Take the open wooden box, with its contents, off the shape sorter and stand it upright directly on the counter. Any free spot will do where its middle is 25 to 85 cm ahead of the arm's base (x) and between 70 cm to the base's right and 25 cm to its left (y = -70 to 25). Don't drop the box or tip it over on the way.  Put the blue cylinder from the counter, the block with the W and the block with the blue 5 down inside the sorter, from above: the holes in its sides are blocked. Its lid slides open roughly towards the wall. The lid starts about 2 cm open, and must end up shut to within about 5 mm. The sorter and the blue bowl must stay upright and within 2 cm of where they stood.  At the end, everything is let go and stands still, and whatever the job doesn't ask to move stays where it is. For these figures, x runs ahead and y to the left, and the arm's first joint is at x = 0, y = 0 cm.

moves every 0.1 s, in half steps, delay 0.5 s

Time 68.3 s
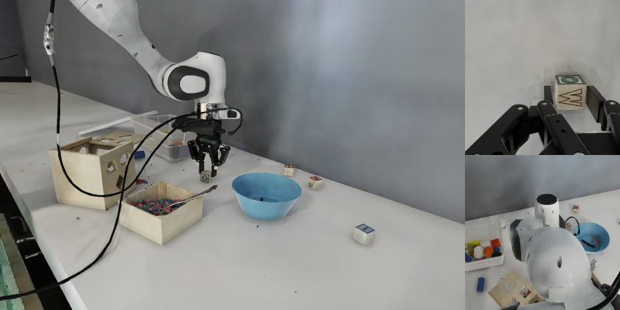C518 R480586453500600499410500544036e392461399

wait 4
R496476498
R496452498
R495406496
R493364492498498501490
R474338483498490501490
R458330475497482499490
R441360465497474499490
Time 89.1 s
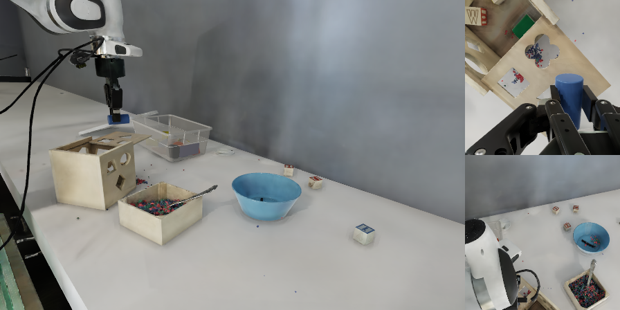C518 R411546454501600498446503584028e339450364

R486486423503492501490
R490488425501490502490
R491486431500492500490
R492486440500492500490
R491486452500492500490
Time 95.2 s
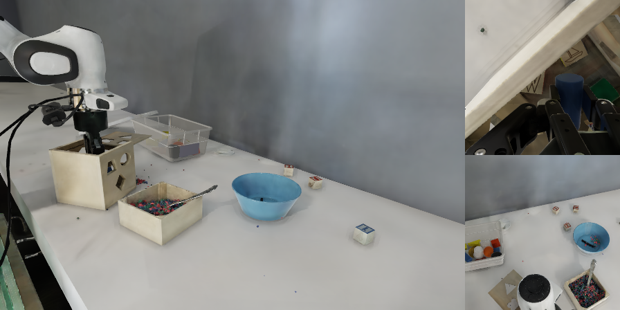C518 R409576422498600498442500582029e330453355

R498508501
R498508501
R497508499
R495506498
R496502500
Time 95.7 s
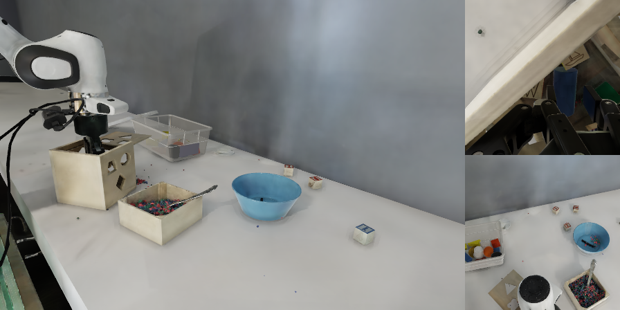C518 R409578422498600498442500582035e331453356

R496500500
R497496502
R498496501
hold
hold
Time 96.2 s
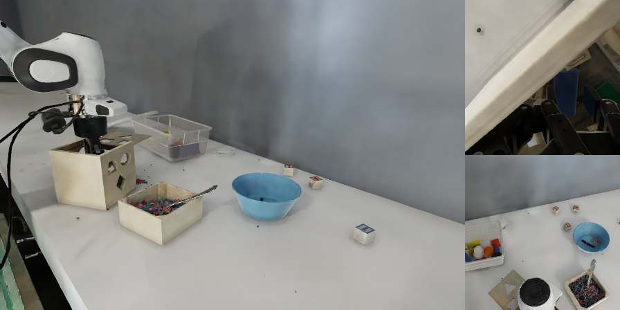C518 R409580422499600499442501581035e331453356

hold
hold
hold
hold
R497480499
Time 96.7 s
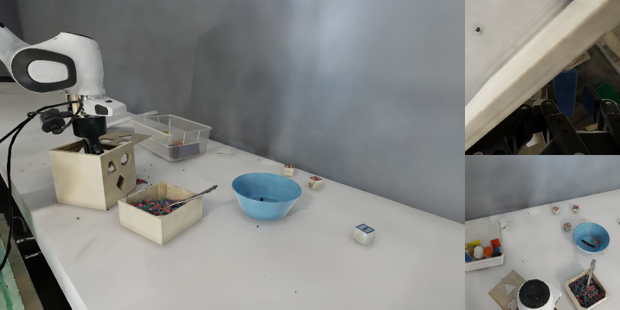C518 R409579422500600499441501581035e331453356

R497460499
R497428499
R501402502
R504380502
R505370502
R509360511500496500465
R512354521502490499465
R518392547502480496467
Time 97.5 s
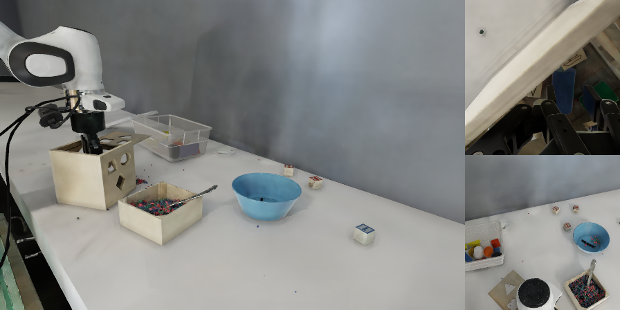C518 R408575422500600499441501581035e327455353

R523434570502472496478
R524472574501470497488
R528496583502466499500
R537506594503464498500
R537508594503466498500
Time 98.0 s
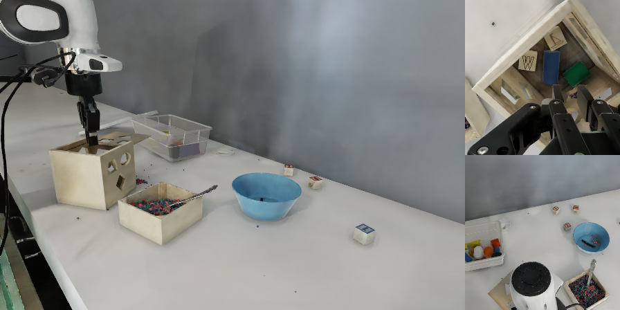C518 R408552425501600502439499579017e320460346

R537508598505466497500
R538508603505464497500
R535508598505468497500
R535508602506466499500
R537508606508464498500
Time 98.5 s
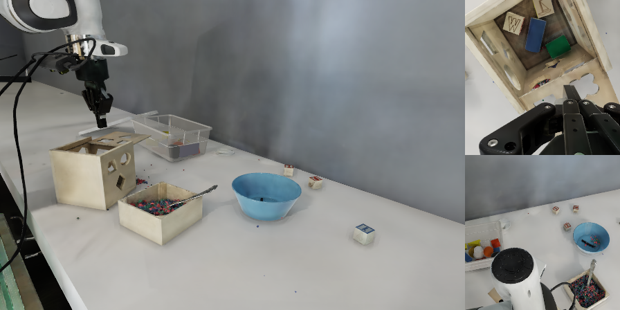C518 R410547438504600507424499564000e327457347

R537508601508466498500
R536514604508466498500
R537518606508466498500
R531516583504474500500
R527530563503482501500
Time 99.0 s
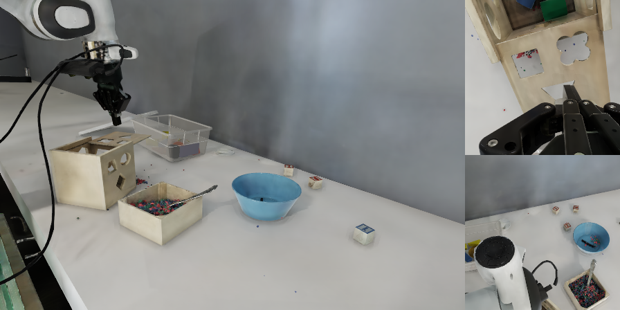C518 R414548453506599512411500546000e338451355

R524544546503488501500
R520550535503492501500
R517550525
R511542507
R507534492
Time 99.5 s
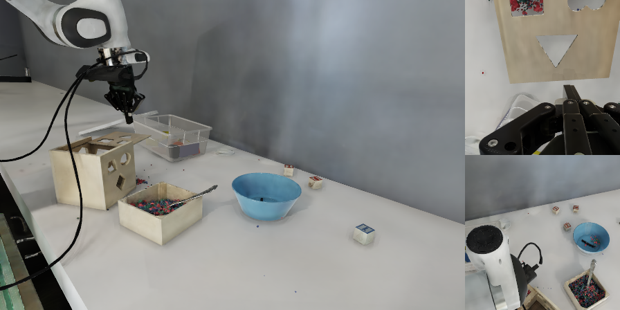C518 R417551468505598518404501526000e348448364

R500522472
R496512456
R489502435
R484498415
R485494428
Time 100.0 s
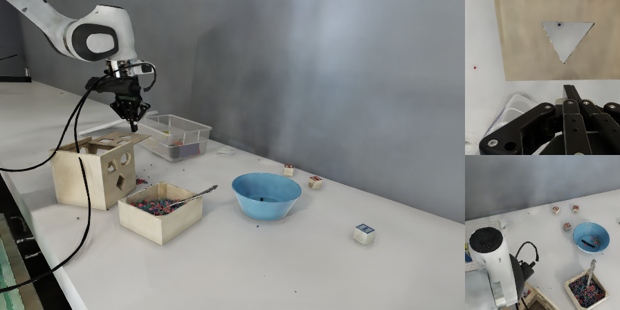C518 R419558472504598519402500522000e353447370

R484494424
R485494426
R485496426
R487498429
R491498436
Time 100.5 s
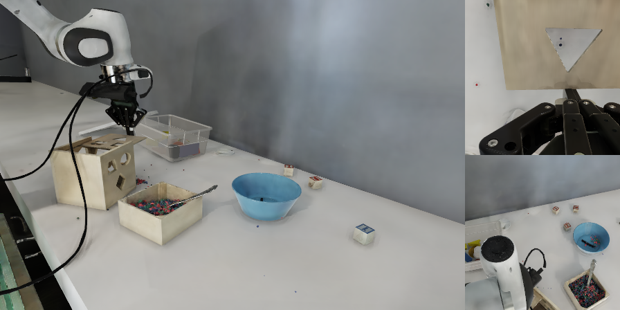C518 R418561463504598518402500522000e350448365

R495498446
R497498454
R502498462
R504498466
R504498466
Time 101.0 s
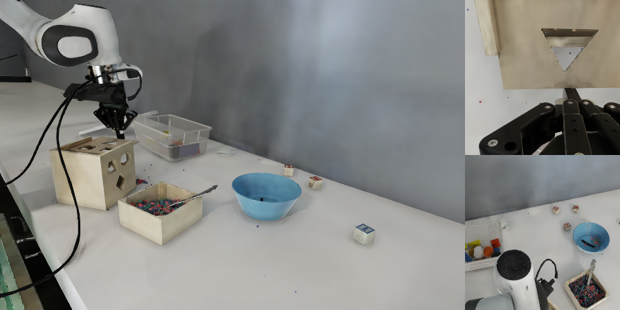C518 R415560452504598520402499522000e343450355

R505500465
R505500465
R507500468
R508500473
R510500476
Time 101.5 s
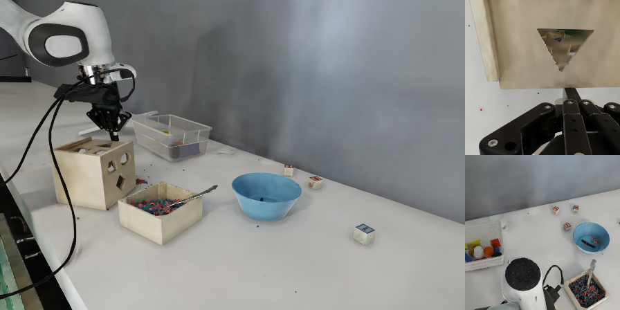C518 R413560447504598521402499522000e338453349

R511500480
R512500481
R512500481
R513500483495502498500
R511500487
